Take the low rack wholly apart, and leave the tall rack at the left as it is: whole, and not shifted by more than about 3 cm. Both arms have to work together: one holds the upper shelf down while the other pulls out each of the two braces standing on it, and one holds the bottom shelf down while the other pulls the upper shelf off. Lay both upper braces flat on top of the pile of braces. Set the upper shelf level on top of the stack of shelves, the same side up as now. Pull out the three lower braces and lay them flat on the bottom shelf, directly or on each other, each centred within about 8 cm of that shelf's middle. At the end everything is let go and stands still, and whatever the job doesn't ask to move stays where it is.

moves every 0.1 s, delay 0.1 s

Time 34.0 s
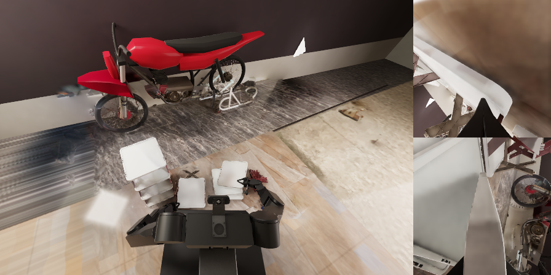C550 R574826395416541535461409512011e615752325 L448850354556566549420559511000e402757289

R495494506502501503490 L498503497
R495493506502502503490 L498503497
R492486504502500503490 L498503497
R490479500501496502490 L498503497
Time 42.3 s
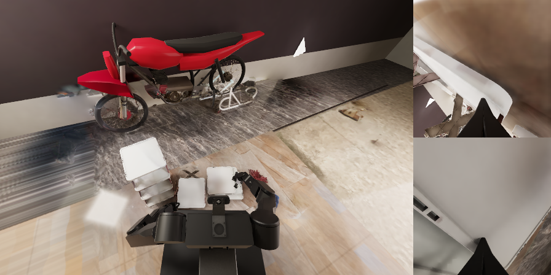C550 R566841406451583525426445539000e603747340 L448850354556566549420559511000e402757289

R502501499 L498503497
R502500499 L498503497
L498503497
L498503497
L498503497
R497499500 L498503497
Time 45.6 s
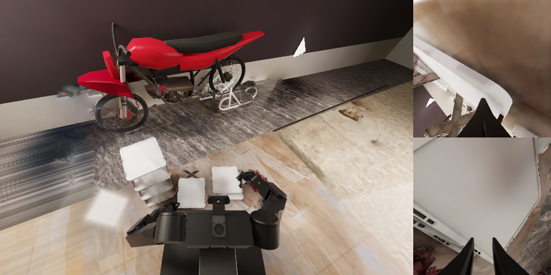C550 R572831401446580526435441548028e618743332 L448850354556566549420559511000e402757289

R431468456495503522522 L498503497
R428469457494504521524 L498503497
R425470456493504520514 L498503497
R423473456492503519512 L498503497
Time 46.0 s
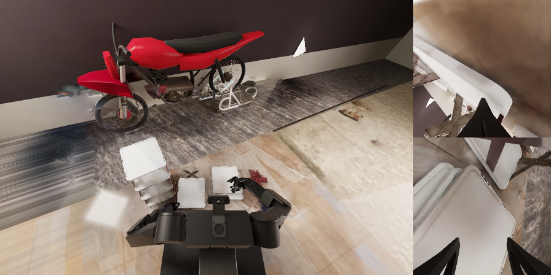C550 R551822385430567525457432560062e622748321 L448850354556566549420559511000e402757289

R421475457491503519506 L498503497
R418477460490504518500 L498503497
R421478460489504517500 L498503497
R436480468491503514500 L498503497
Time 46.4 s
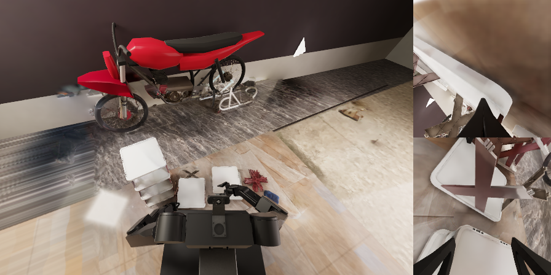C550 R527818370421556524477436574070e618757313 L448850354556566549420559511000e402757289

R449483475494502511500 L498503497
R469486488498500507500 L498503497
R482488493500499505500 L498503497
R489490498501499504500 L498503497
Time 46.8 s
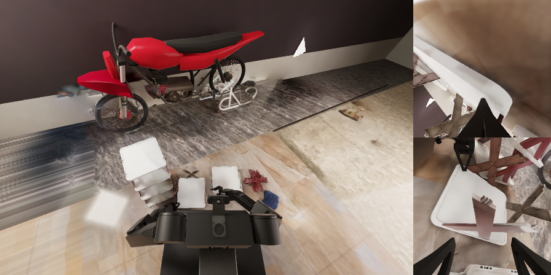C550 R513815362417550522485441579070e611763310 L448850354556566549420559511000e402757289

R490490498501499503500 L498503497
R490491498 L498503497
R490490498501499503500 L498503497
R491492498500499503500 L498503497
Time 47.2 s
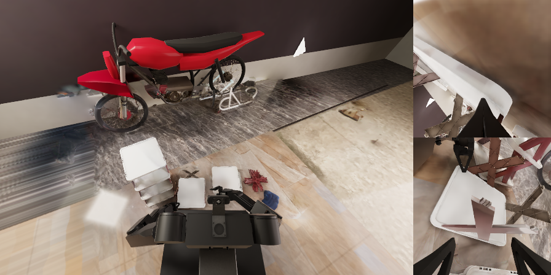C550 R513814362416550522485440579070e611763310 L448850354556566549420559511000e402757289

R493495498 L498503497
R496497499 L498503497
R498498499 L498503497
L498503497
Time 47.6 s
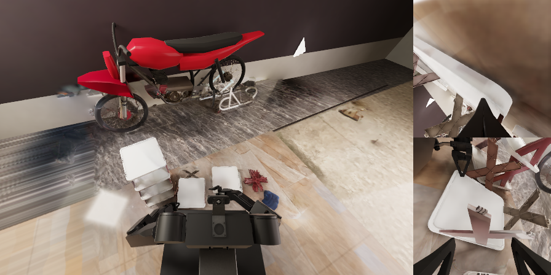C550 R511813362415548522486440579070e610764310 L448850354556566549420559511000e402757289

L498503497
R492505501 L498503497
R484509503 L498503497
R479514505 L498503497
R482519505500500499500 L498503497
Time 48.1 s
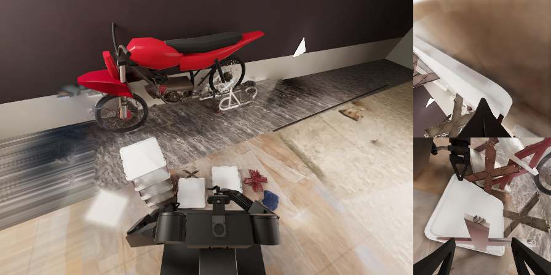C550 R506813362414546521488440579070e607766310 L448850354556566549420559511000e402757289

R486519507 L498503497
R487518507 L498503497
R492512506501500498489 L498503497
R498508504501500498489 L498503497
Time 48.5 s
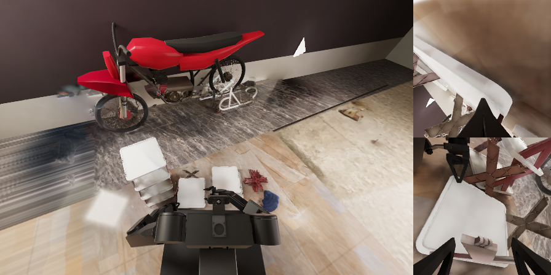C550 R499818363413545521488441580067e600768312 L448850354556566549420559511000e402757289

R504506504501500498460 L498503497
R504506504501500498460 L498503497
R504505504501500498460 L498503497
R504505504501500498469 L498503497
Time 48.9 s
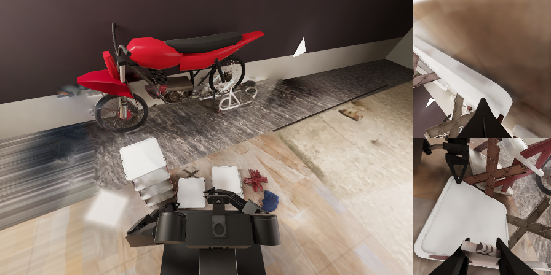C550 R498819363413545521489441580033e599769313 L448850354557566549420559511000e402757289

R503504503501500498469 L498503497
R503504503500500498469 L498503497
R501499504 L498502497
R499494505 L498503497
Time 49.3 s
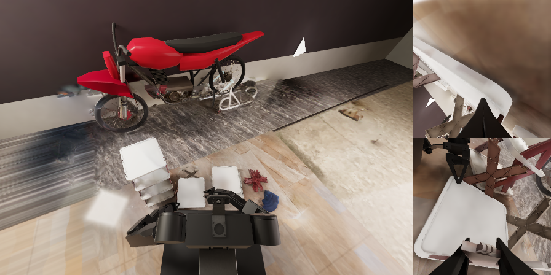C550 R498819364413545521488440579033e599769313 L448850354557566549420559511000e402757289

R498488505 L498503497
R495484504 L498503497
R496477503 L498503497
R496472503 L498503497
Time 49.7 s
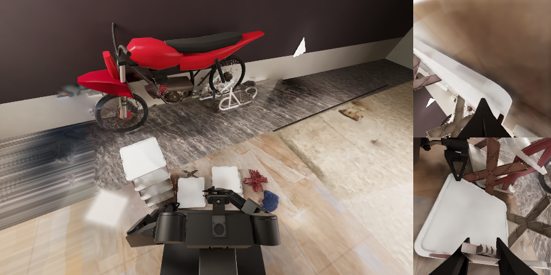C550 R497818365415549521486441580033e598768315 L449850354557566549420560512000e402757289

R496466502501499503490 L497503497
R498461503502499504490 L497503497
R498469502503499504490 L498502498
R499484499501500503490 L498502498
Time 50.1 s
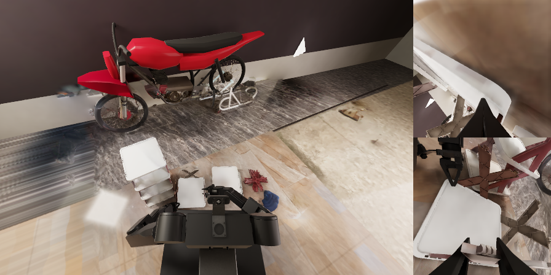C550 R496809366415548521486441579033e599767315 L449850354557566549420559512000e402757289

R500494497 L498502498
R500494497 L498502498
R500494497 L498502498
R500494497 L498502498
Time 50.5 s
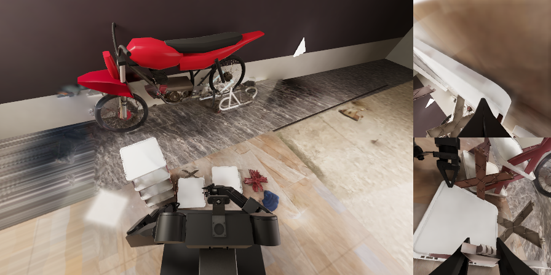C550 R496807367415548522487440579033e600767316 L449850354557566549420559512000e402757289

R501496498 L498502498
R501498498 L498502498
R501500498 L498502498
R500500498 L498502498
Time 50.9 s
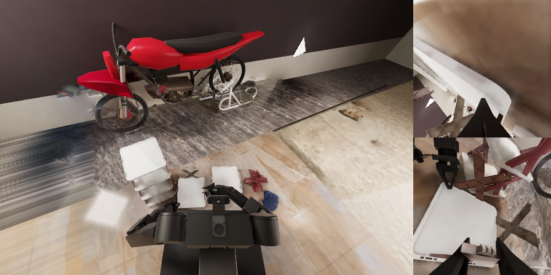C550 R496806367414547522487440579033e600767316 L449850354557566549420559512000e402757289

L498502498
L498502498
L498502498
L498502498
R496503497511487491490 L500495503
R492505495523474482490 L502488508
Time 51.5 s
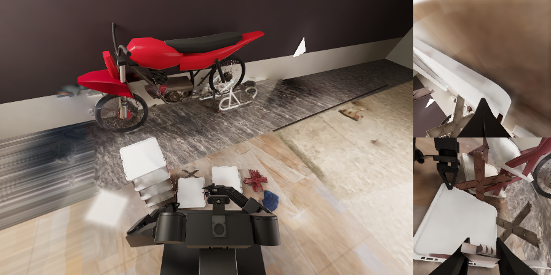C550 R496807365415548520484439577033e600766317 L449850354556567548420559511000e401757289

R488505499528469478490 L504482510501500500514
R487504501528469479490 L506476513502500498505
R486515495526469479490 L502475506504502497506
R482520493526468479490 L499475501507504496500
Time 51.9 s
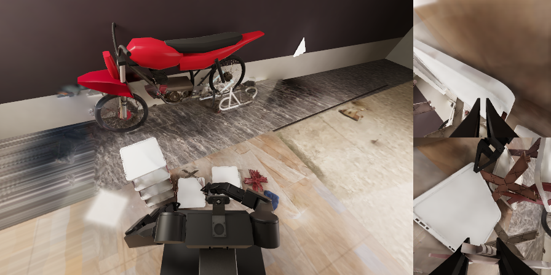C550 R495811365427568510439430536033e597756334 L449848353555570546419558510005e400755288

R481525496526468478490 L490474496505500493510
R485530500526469477490 L484472497503495491509
R488535504526470477490 L474464506501486488515
R489537506526470476490 L471458512498481485511
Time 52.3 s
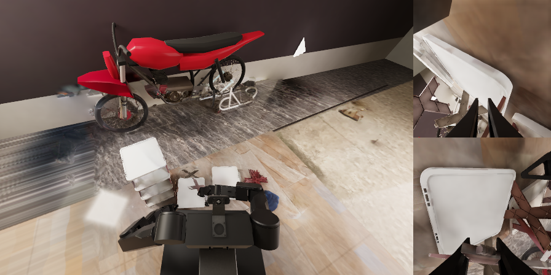C550 R490821363447584510416450479033e582748348 L445842348560563549425565507014e395750283

R490541511527471476490 L470456515497480484514
R490542516528471476490 L471456516497479484510
R494537517523478480490 L472454517496476484516
R497530517518483484490 L473452517494473484512
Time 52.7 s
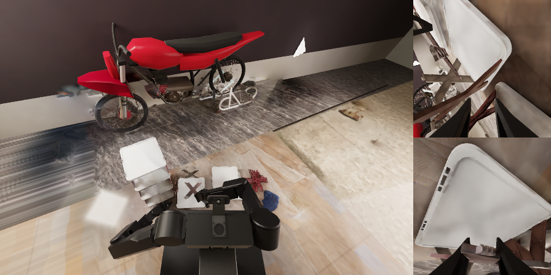C550 R486837364468592524424491435033e560744353 L431830350554556562444580477031e389742276

R504522513512490490490e485513488 L484451518493471487517
R510519506507495494490e502518486 L495452520493470490512
R512518495 L517456519494473494515
R515514499 L529462518493474498509
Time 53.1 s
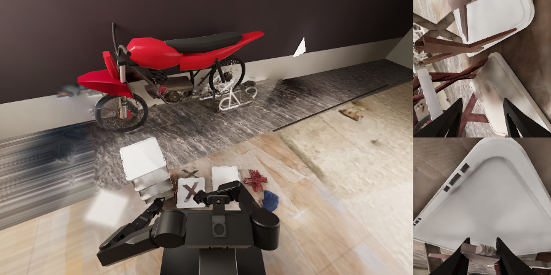C550 R486845366474591532434508425033e552748350 L420820352527563572474577442052e384734270

R514510504 L542467518493476501511
R512509503e512512491 L549471519494478503507
R512511499e514515489 L554471525495480502510
R514515494 L548470528496480503507
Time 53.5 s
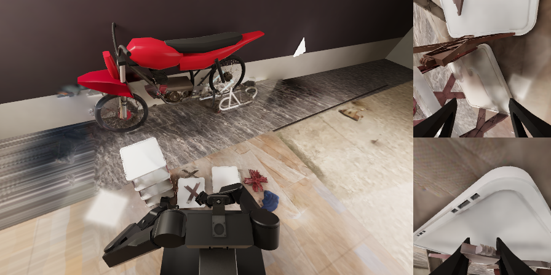C550 R490849365475591534435509425033e555751348 L429817350492579561493560421065e389741269

R509508501 L531473527502489500500
R507505503 L517478524506498497500
R507505503 L498483515505500500500
R507505503 L497484515505500500500
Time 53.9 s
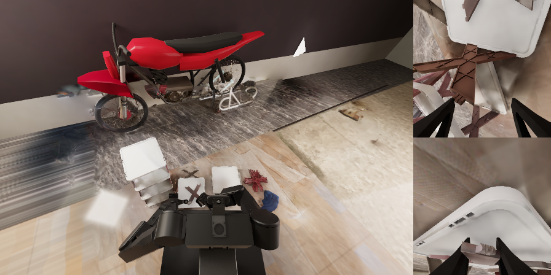C550 R491850364474591533434508426032e557753346 L440814353483582555503556417069e398753272

R507505503 L499485515504500500500
R507505503 L498485515504500500500
R507505503 L499486514505500500500
R507505503 L500491508
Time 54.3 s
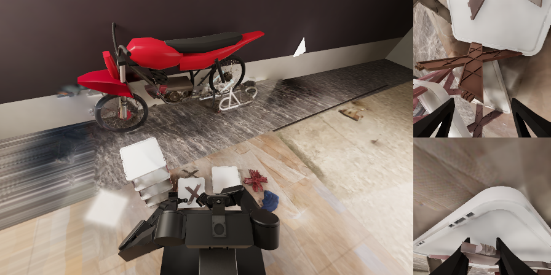C550 R491850364474591533434508426032e557753346 L440812355483580557502558419069e397753273

R507505503 L502497502
R507505504 L501498502
R507505503 L501499502
R507505503
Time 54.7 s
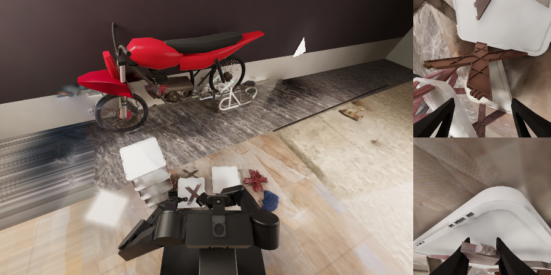C550 R491850364474591533434508425032e557753346 L440811356483580558502559420069e397753274

R507505503
R507505503
R507505503501501498514 L501507505
R507505503501501498511 L500513511500499501500
R507505502501500499510 L499518514499498502495
R506505500 L498525511498498502495
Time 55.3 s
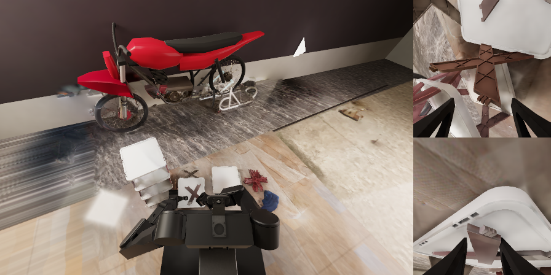C550 R491850364474591534433509426040e557754346 L440811360483578560502561421069e398754276

R506506500e505507494 L497525510498498503494
R507506500e505507494 L496525509497497503500
R507506499 L498517505498498502460
R507505500 L498511501498499501460
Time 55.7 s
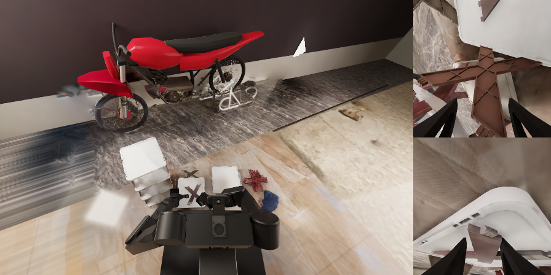C550 R491850365473590534434509425041e559755345 L440817365480578559502561420055e402758280

R507505500 L498508497498500501460
R507506499 L498505498499500501469
R507506499 L498505499499500501469
R507505499 L497505498499500501469
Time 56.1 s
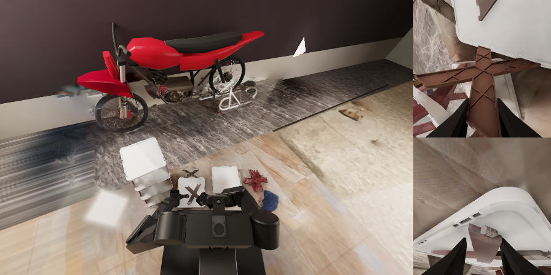C550 R491850365473590534434509426041e559755345 L440818365479579558502560420032e402758281

R507505499 L497499499
R507505499 L497494500
R507505499 L497489501
R507505499 L497484502
